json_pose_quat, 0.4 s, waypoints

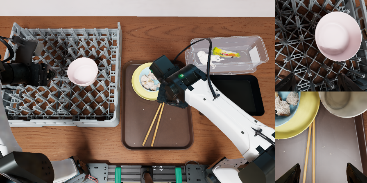R 266 -90 132, 13 -7 -99, -25 -97 3, 53. L 324 337 237, 43 -28 -86, -23 -95 20, 50. Camera 63 33 793, 33 0 -94, 1 -100 0
{"right": {"position": [0.266, -0.090, 0.132], "rotation": [0.026, 0.989, -0.126, 0.067], "gripper": 0.053}, "left": {"position": [0.324, 0.337, 0.237], "rotation": [0.124, 0.961, -0.087, 0.233], "gripper": 0.050}}

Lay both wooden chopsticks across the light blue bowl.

{"right": {"position": [0.219, -0.050, 0.095], "rotation": [0.008, 0.982, -0.183, 0.038], "gripper": 0.052}, "left": {"rotation": [0.125, 0.960, -0.087, 0.233]}}
